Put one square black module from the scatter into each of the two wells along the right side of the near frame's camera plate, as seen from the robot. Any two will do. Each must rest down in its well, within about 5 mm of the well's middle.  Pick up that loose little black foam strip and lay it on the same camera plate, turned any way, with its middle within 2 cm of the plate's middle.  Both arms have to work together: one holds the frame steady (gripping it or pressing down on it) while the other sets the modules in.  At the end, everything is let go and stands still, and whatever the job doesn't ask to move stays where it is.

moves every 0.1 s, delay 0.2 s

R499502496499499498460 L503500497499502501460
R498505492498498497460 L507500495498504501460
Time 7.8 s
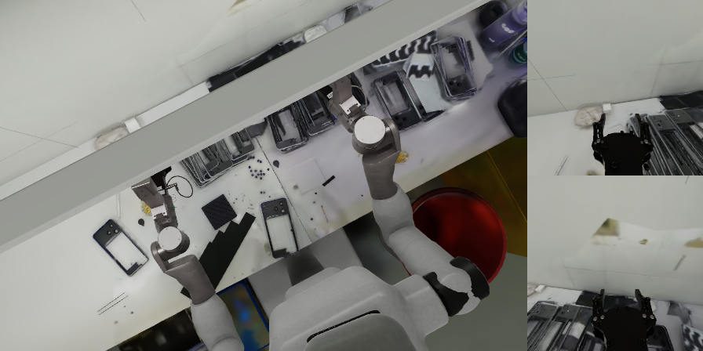C587 R522722334444528578581502558070e592746224 L421752282469527591595503531071e474748147

R494509481496496493460 L515499488497509503460
R491515473494494489470 L522498484496513504461
R487519463492491486482 L529499476493517506472
R487523456490489483493 L535498472492520508489
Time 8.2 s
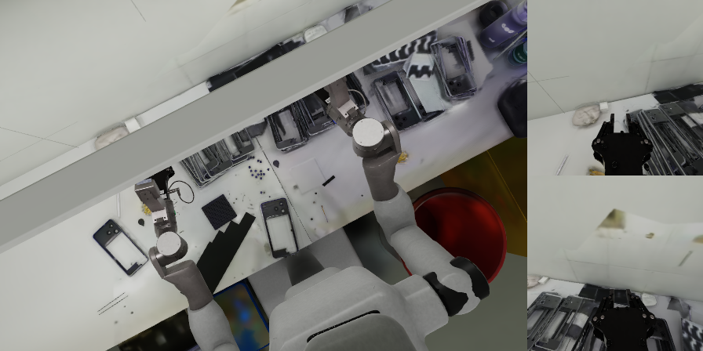C587 R520727327443539572578498562017e595745226 L427751278479530593598508519011e470746141

R489526452491488482500 L538497469491522509500
R492513472494494488500 L522499480494513505500
R494523464491493481500e553446568 L520498480495512505500
R493534449487489475500e539436574 L531498473493519506500
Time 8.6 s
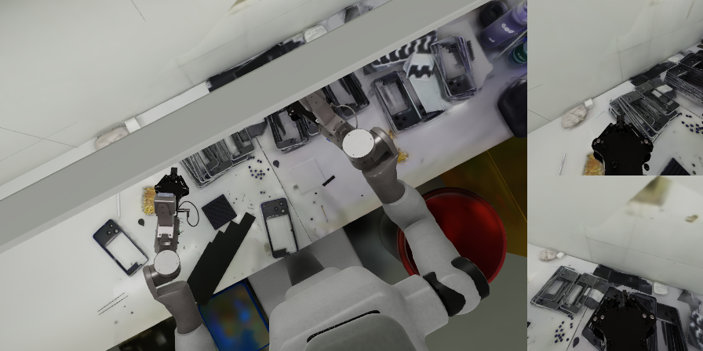C587 R514733313441554560569494572011e605740234 L440751268500539592598518492000e460740129

R493543437485486469500e523430576 L536496468491523508500
R496550431483485465500e503432572 L536499468491522509500
R499554428483484462500e484437565 L536501469492522509500
R500554428483484461500e469441559 L537506469492523509500
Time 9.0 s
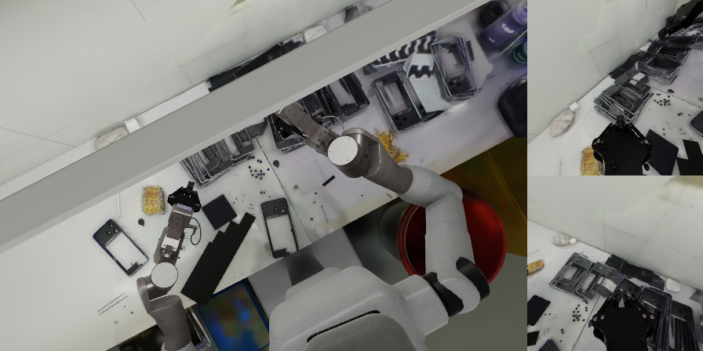C587 R506739298444570545558493581011e611727251 L455751256523551583589523461000e451731121

R499552430485483462500e458434557 L537509469491523509500
R498548436486483465500e449436549 L540514468491523508500
R496541448490485470500e444447535 L540515468491523508500
R491529468495489480500 L540516467491523508500
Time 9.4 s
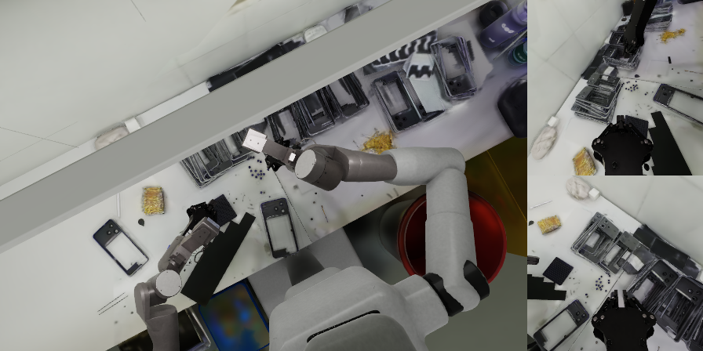C587 R503758270471594516537496593011e601712266 L471754243541564565568526432000e441721119

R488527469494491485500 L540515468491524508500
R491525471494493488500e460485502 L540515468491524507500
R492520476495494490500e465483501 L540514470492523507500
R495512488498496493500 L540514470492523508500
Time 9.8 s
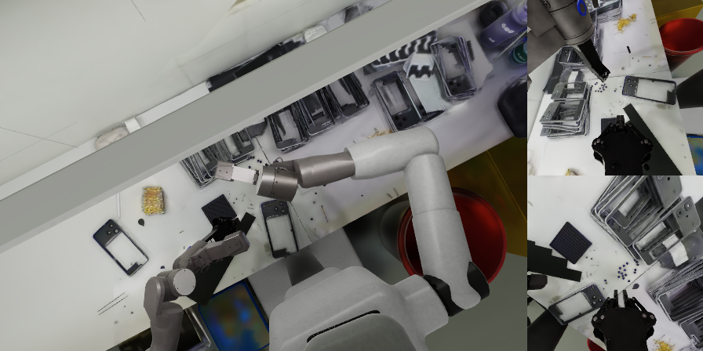C587 R500770255493600503523499597011e582701273 L487761229551576540538521410000e434716124

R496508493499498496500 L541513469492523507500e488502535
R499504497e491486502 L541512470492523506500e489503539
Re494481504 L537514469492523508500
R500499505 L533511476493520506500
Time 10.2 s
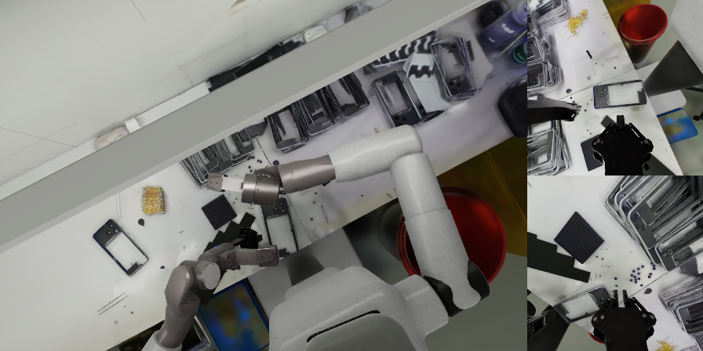C587 R498774251500600499520501598011e574697273 L502768216550585513505511401000e430718136

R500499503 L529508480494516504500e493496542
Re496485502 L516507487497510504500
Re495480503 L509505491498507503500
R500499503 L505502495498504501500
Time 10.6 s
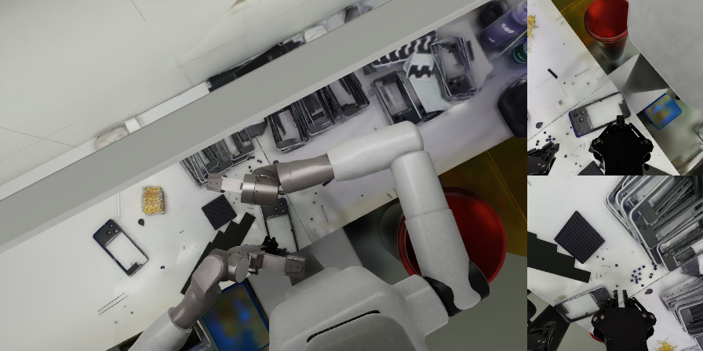C587 R499774251500600499520501598011e573692274 L513771208545589495482503402000e428719150

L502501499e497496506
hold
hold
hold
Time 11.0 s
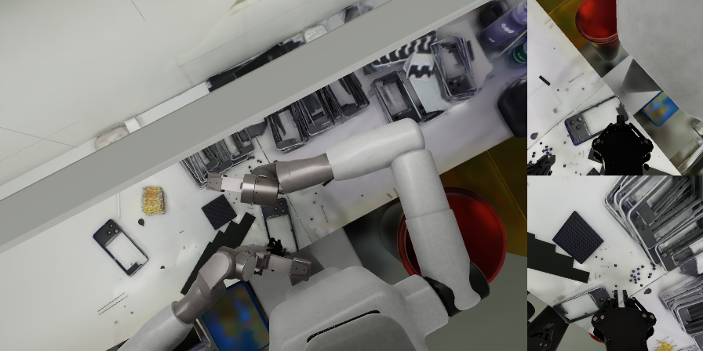C587 R499774252501600500519499598011e572689274 L515772207544589492479502402000e428718154

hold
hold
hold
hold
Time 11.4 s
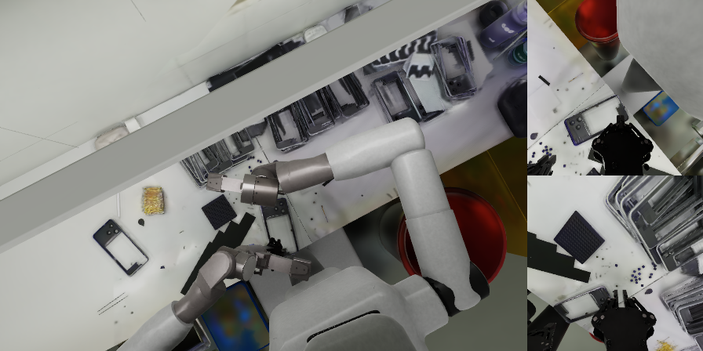C587 R499774252501600500519499598011e572688274 L515772206544589492479501402000e428718154

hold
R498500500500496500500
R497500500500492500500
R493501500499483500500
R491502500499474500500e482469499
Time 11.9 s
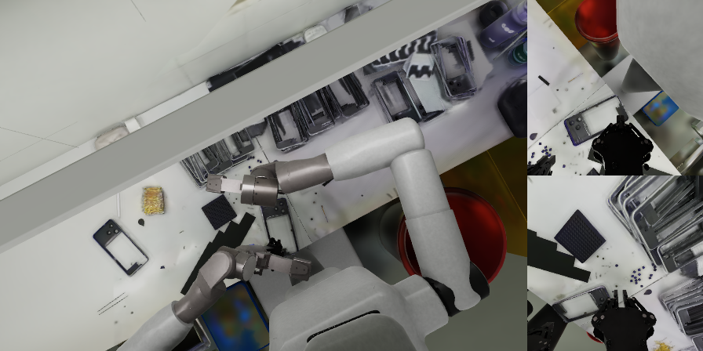C587 R498774252501600501513499599011e570687274 L515772206544589492479501402000e428718154

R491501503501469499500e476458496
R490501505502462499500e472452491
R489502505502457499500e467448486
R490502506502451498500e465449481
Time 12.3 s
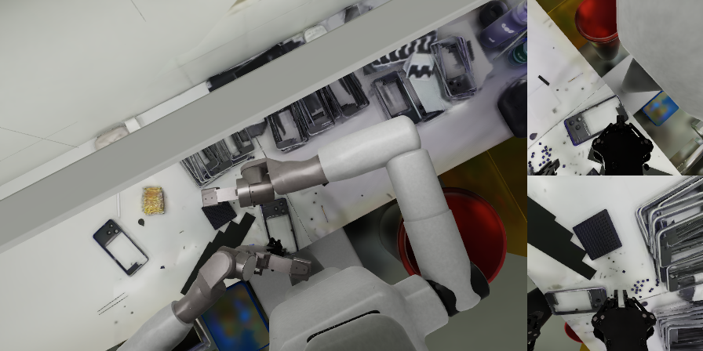C587 R494775251498600499480501598011e564678273 L514772206544589492479501402000e428718154

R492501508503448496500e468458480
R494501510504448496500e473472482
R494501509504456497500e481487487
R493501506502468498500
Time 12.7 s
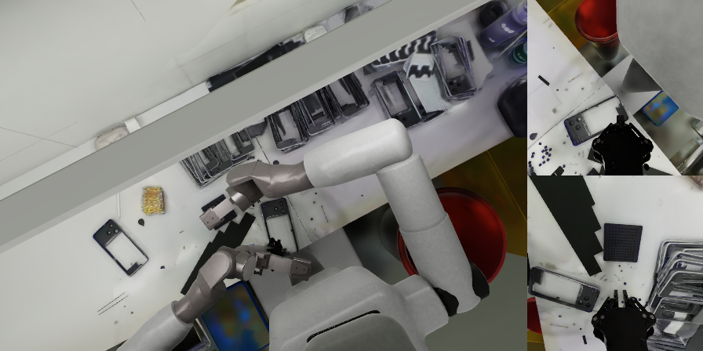C587 R489776251498600499425500567011e555667268 L514772206544589492479501402000e428718154

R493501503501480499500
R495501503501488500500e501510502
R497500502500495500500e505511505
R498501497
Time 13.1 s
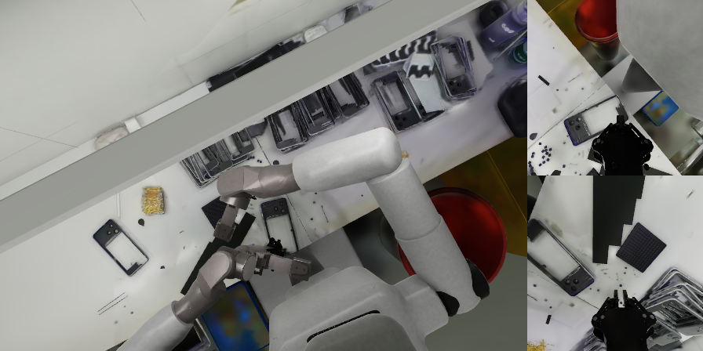C587 R486776253501600502407500536011e551664265 L514772206544589492479501402000e428718154

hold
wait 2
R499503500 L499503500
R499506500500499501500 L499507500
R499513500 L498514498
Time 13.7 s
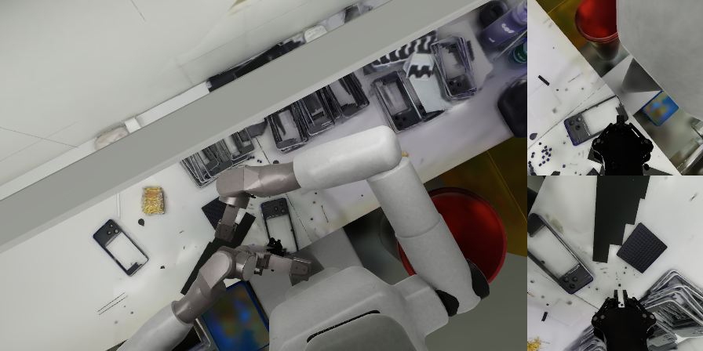C587 R486776253500600500407500537011e552667266 L514772207544589492479502402000e427717154

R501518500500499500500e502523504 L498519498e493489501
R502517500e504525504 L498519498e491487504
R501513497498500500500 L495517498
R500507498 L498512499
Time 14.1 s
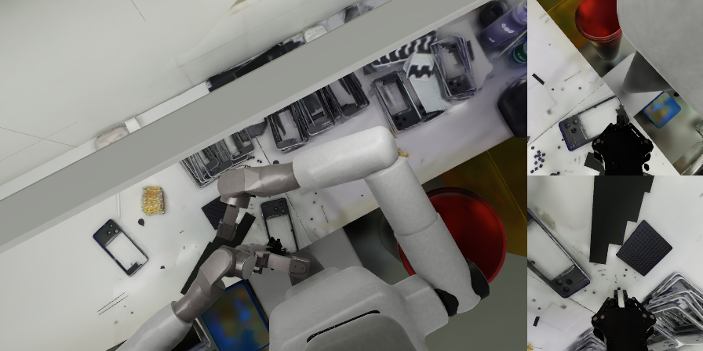C587 R486782253500600501406499535011e552671267 L514779206544589492479502402000e427716154

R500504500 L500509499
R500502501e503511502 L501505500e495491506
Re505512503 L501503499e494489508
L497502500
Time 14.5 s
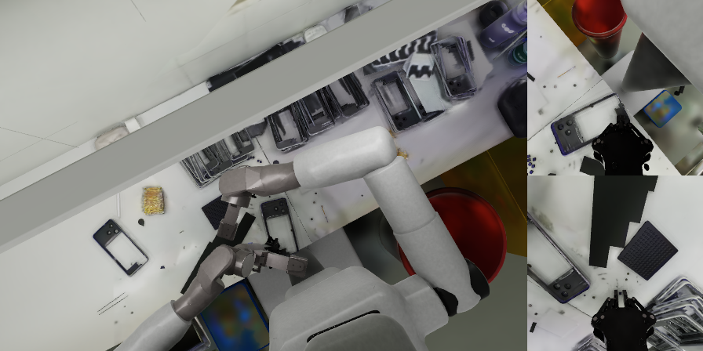C587 R486784253500600501406499534010e553675267 L514782206545589492479501402000e426715154

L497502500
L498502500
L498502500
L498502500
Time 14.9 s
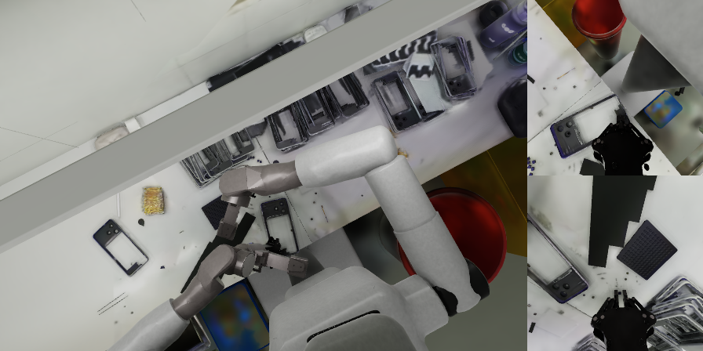C587 R486784253499600500406499535010e554677268 L514782206544589492479502402000e425713156

L498502500
L498502500
L499501500
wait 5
R500501499500500499495 L499501500500500500507
R500501499500500499495
R501501500500500500495
R501500501501500500495
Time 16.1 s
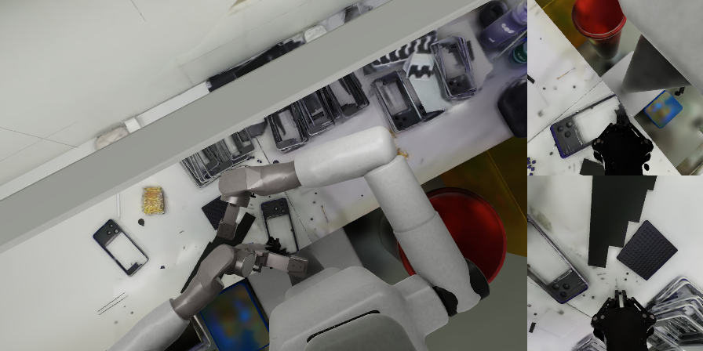C587 R486784253500600500406500535006e553677268 L514782206545589492478502402000e424713156

R500500500500500500495
R500500500500500500495
R500497500500500500507
R500494500 L500501500
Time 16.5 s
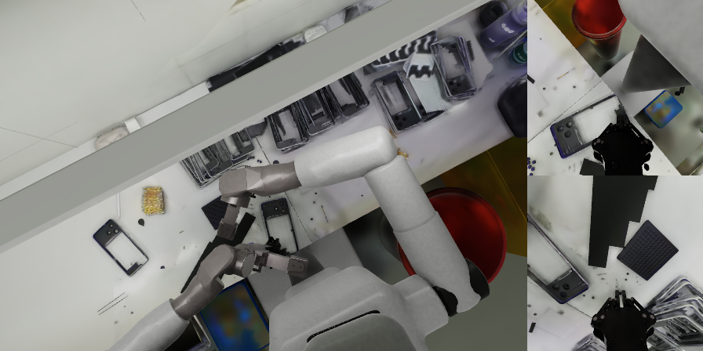C587 R486784253500600500406500534005e554677268 L514782206545589492478502402000e424713156

R502486499500502500500
R502480499500504500500
R510482496500511501500e517501509 Le496492506
R518485494501519501500e525507512 Le495490508
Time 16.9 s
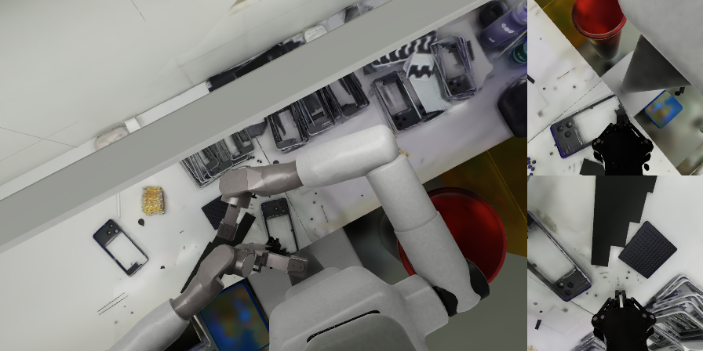C587 R487780252501600500407501537006e556676269 L514782206545589492478502402000e424712157

R528493486499527500500
R532497483499531501500
R536499482498533501500
R537500481498533501500
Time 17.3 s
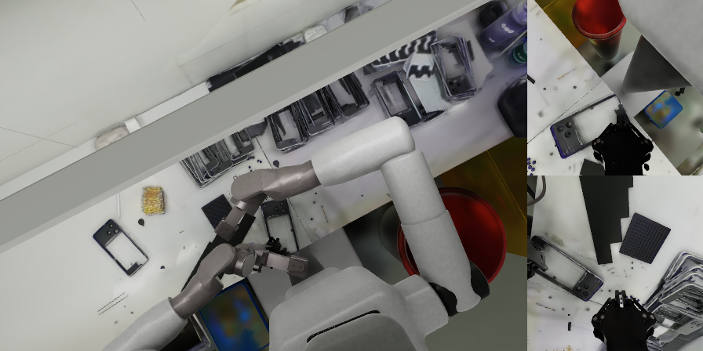C587 R497776249500600502428499569006e565679273 L514782206545589492478502402000e423710158

R534500482498530500500
R537498490502534499500e515476506 Le497493505
R537498495503532498500e514477505 Le497492506
R537498497503528496500e511475504
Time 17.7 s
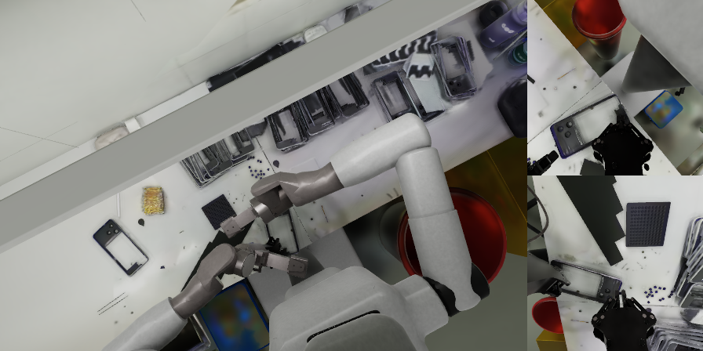C587 R505777242498600498454501589006e574682275 L514782206545589492479502402000e423710158

R530498501503520496500e507480502
R520498504503511497500e504487501
R506498504502502499500
R500499502
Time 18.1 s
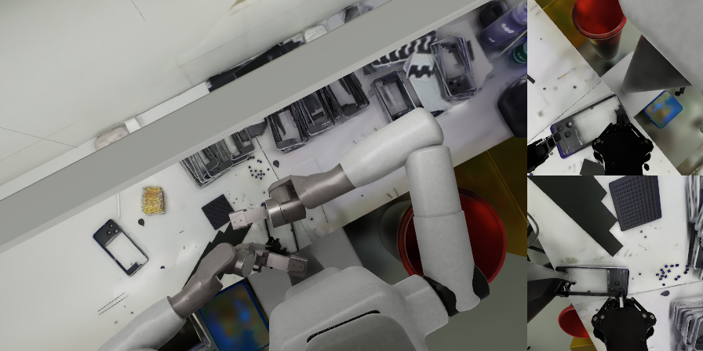C587 R514777240500600500477500597006e576677276 L514782206545589492479502402000e422708160

hold
hold
R500502501
R500504501
R501509501e491489498
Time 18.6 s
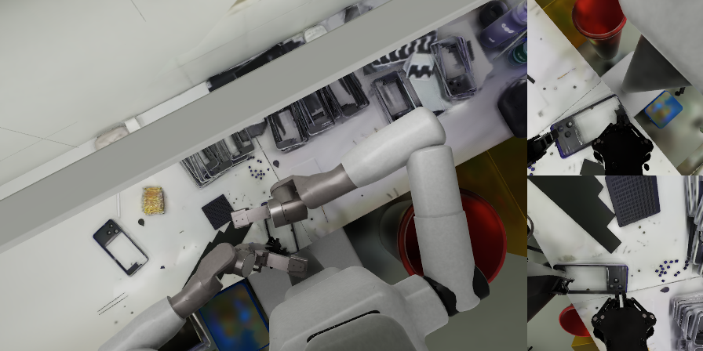C587 R514777241500600500477500597006e576676276 L514782206545589492479502402000e422708160

R501512501e488486497
R501509505
R500507503
R500505500e491490497
